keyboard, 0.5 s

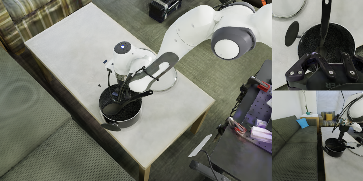R -53 1159 682, 1 100 -2, 18 -2 -98, 50. Camera 1330, 0 86 52, 100 0 0

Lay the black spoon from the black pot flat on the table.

> f3
